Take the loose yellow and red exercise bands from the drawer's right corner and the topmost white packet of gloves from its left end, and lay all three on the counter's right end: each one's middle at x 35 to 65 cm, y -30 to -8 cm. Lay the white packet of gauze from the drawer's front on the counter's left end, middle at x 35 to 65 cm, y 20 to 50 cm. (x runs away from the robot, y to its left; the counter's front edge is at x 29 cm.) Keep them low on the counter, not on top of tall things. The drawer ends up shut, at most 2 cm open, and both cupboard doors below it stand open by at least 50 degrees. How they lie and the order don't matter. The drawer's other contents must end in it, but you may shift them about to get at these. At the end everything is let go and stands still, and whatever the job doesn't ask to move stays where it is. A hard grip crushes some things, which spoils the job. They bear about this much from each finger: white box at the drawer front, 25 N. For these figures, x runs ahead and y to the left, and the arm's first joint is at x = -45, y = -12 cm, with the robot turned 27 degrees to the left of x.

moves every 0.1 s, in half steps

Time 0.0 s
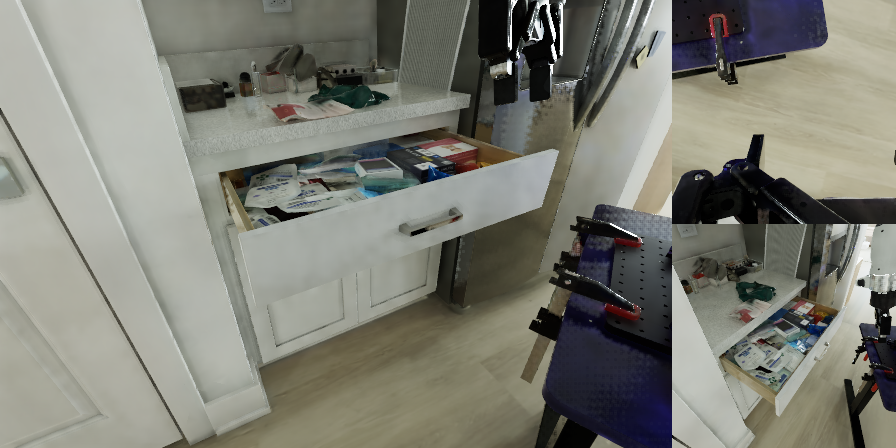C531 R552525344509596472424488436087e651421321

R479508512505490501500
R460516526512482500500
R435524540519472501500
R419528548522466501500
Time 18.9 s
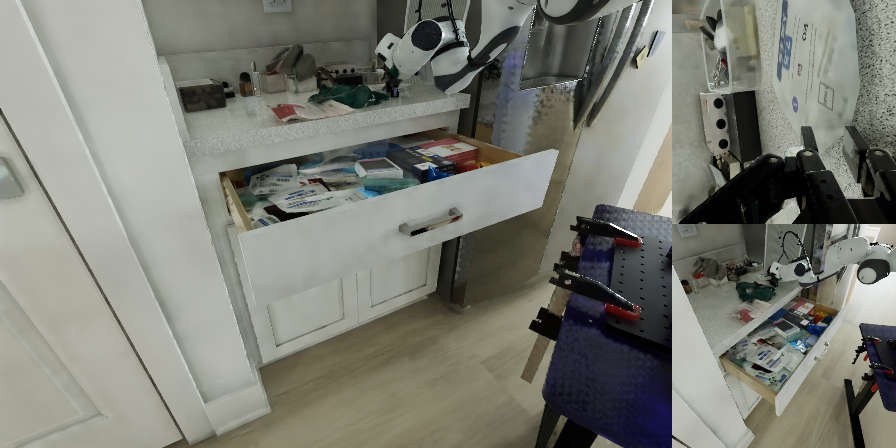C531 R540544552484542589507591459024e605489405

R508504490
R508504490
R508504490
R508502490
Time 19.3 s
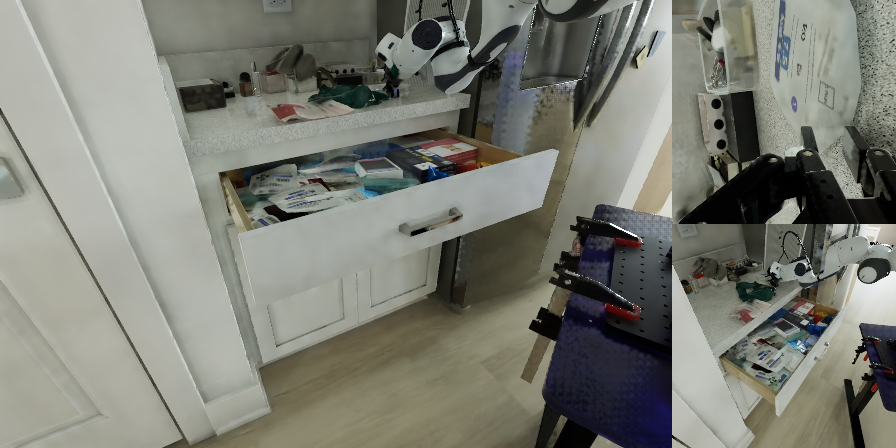C531 R540545552484543589507590457024e606488405

R508502493
R506502494
R502502496
hold
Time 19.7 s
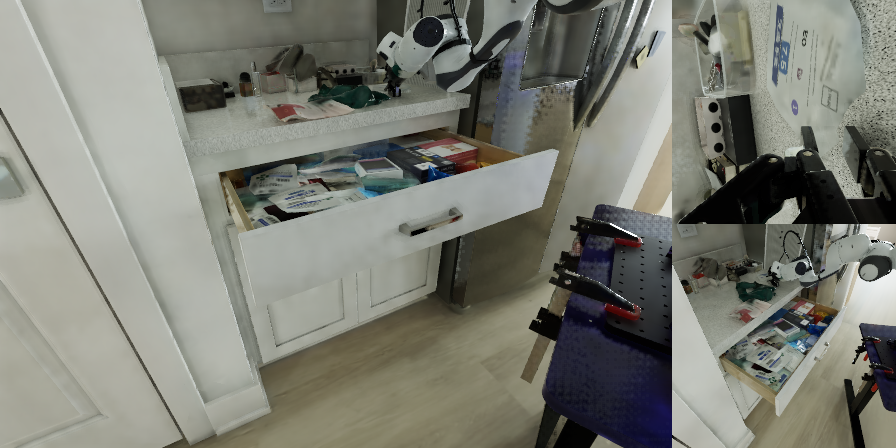C531 R541545551485544588507590456024e606486405

hold
R496500500
hold
hold
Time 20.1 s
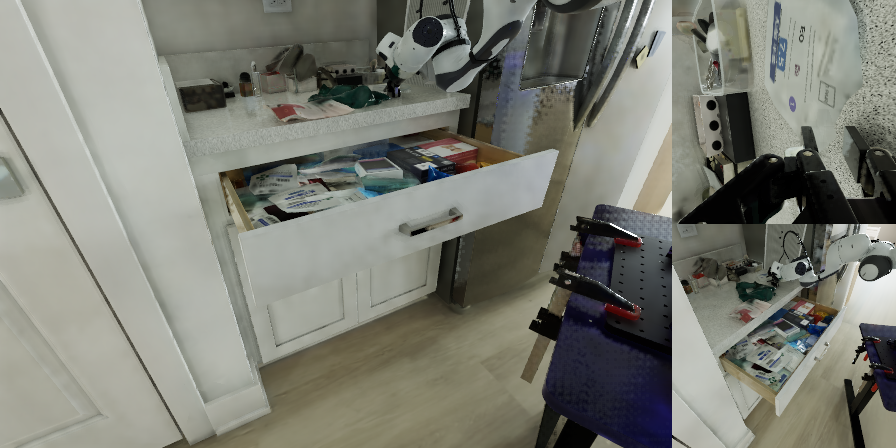C531 R540545550485545588507589456024e605486405

R502498503
R503498505
R503498505
R503498505
R500498504
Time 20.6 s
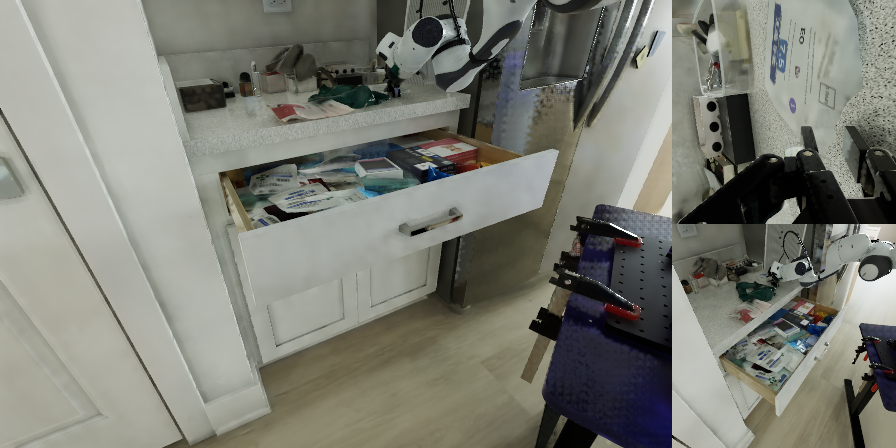C531 R541545551485545588507589456024e605485404

hold
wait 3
R503496477495500499500
R507494452486500496500
R516490424477504500507
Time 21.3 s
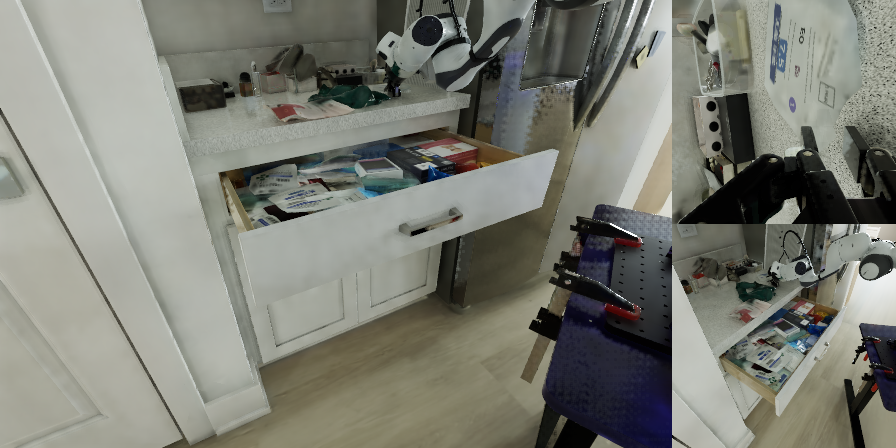C531 R541544549486546588507589455025e605483404

R523488401469506502507
R533486386464514510506
R540490375462520515500
R548496368461526521500
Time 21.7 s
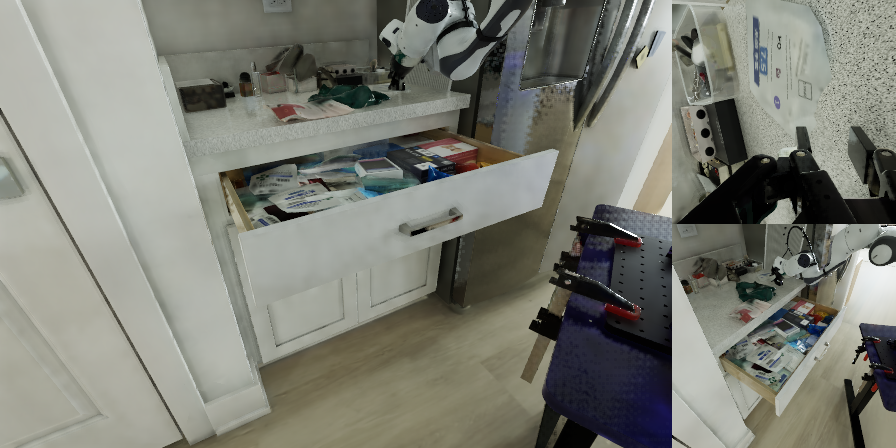C531 R544541539488555583499583444032e607468399

R553498365461528525500
R556498365462532529500
R557496367464534533500
R556494370464536533500
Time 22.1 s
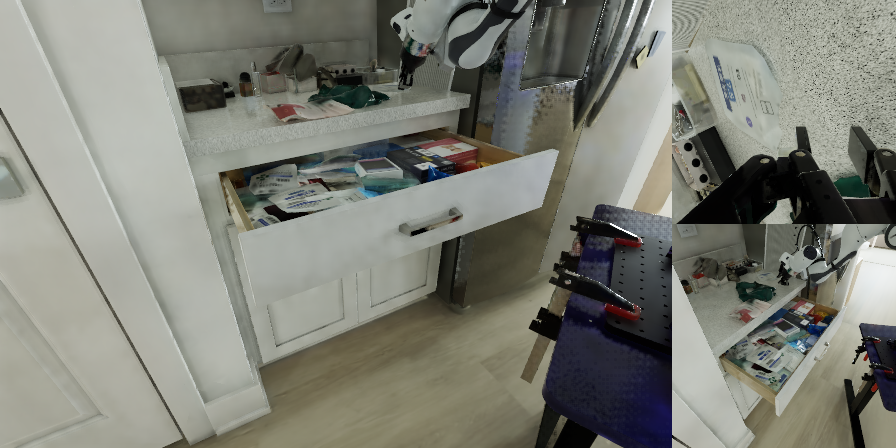C531 R551540526492566575479572434032e611453391

R554492371465536535500
R551494370464536533500
R552494372465538532500
R551498373466540529500
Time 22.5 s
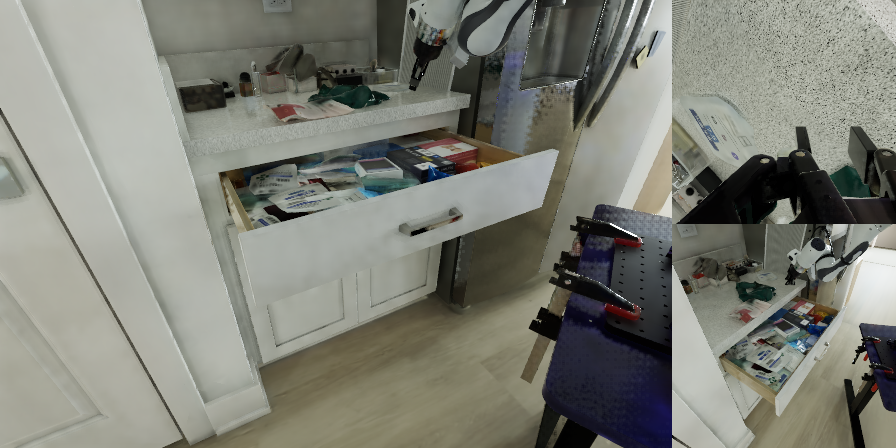C531 R558540512493576565456556430032e617442384

R550500376466540529500
R548504377468542528524
R549508381467544526524
R546512385468544524521
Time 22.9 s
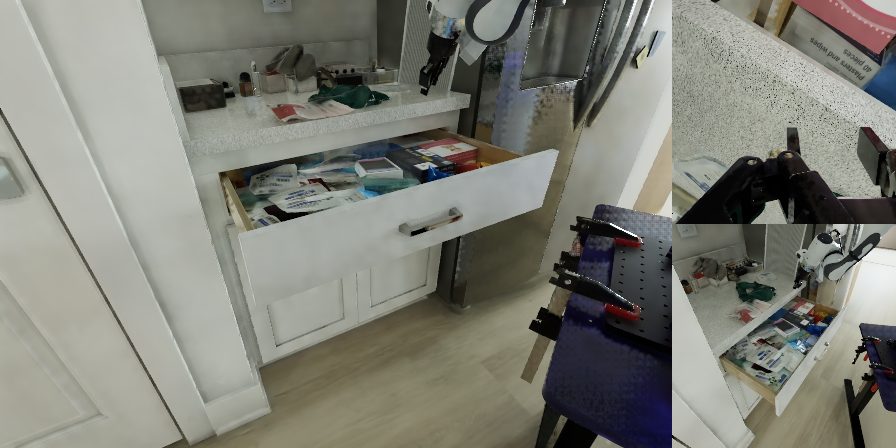C531 R565542497496584553436539434049e622435377

R544514389468544521512
R542516394468546521500
R540520398469548518500
R539522401469548518500
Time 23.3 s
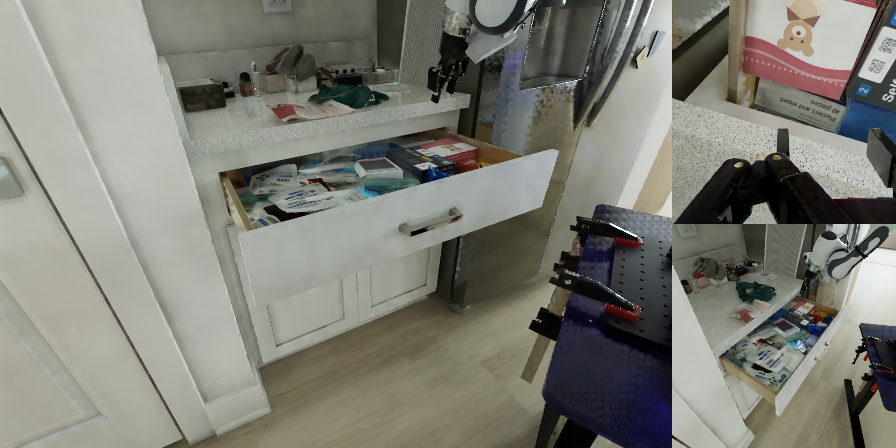C531 R571546484499592540419522446056e624431371

R537524404470548515500
R536530407470546515500
R535536410472544516500
R532544416476540514500
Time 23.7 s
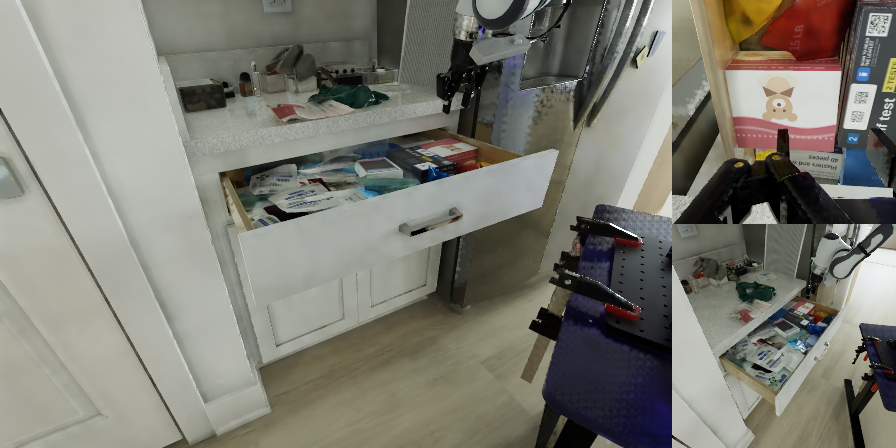C531 R577553472500597525407510463056e626429368

R531550419478536513500
R526558427481530511500
R522560434485524511500
R510540454491518508500
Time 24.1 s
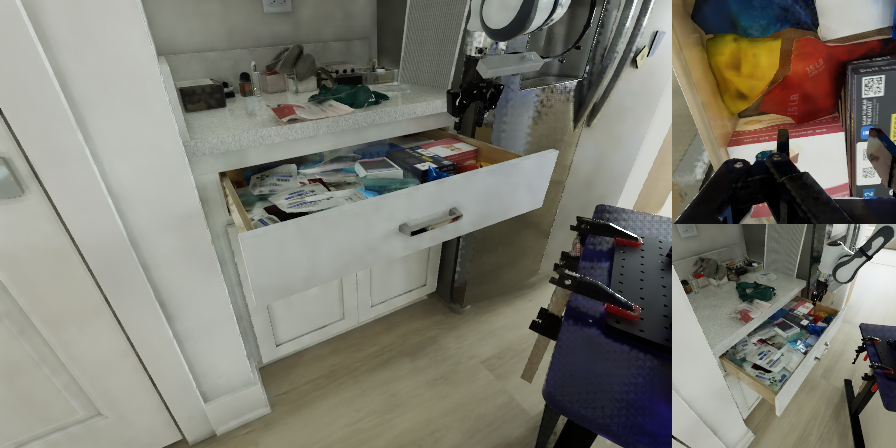C531 R582563461501599515403504476056e626429368

R503540470498512508500
R496540481501510509500
R496542486501508509500
R497540490502506508500
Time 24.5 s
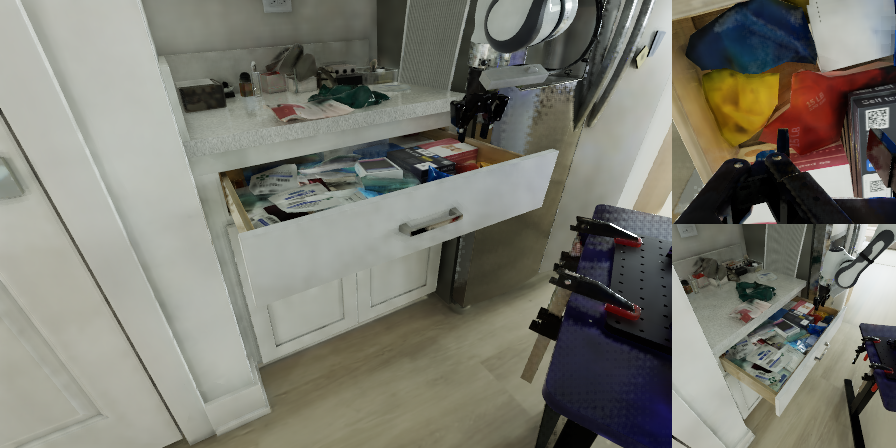C531 R584568456500599512402503479056e626429369

R496534498502506508500
R497530502504504507500
R495524503504504507500
R496522505506504506500
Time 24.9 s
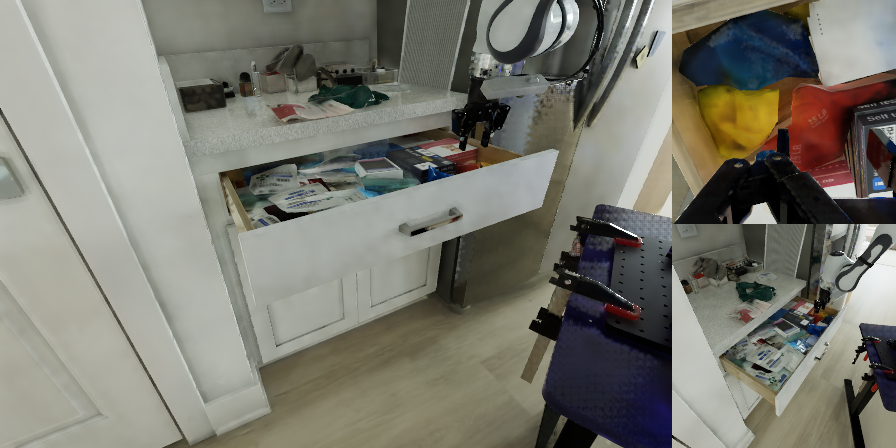C531 R584573454500599511402502480056e626431371

R493520504505504504500
R493520504505502504500
R493520504505502504500
R492514507505502504500
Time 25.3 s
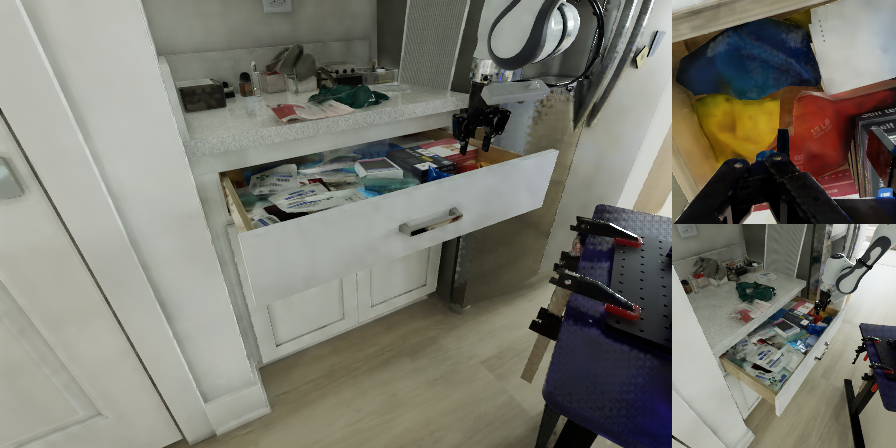C531 R585576454499599511402502481056e625431372

R491508508505502504500
R489504509506500503500
R490502511507500505500
R490500511507502505500
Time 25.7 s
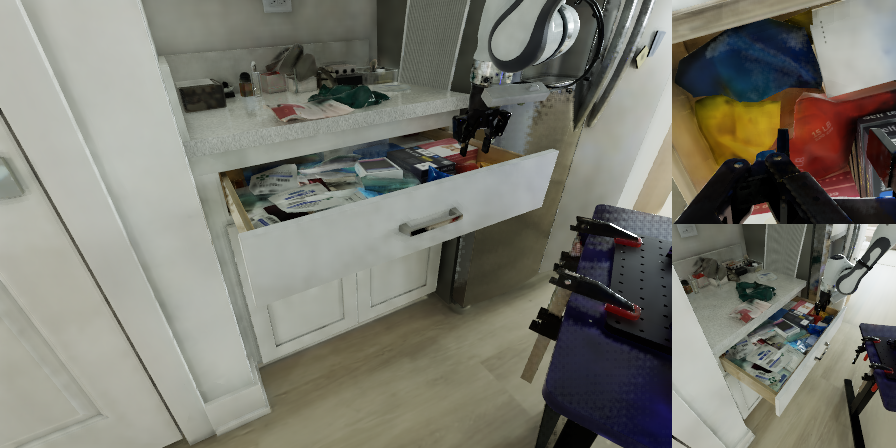C531 R585576454499599512402501481056e625432373

R491502508505502504500
R491502505
R493502504
R495500503
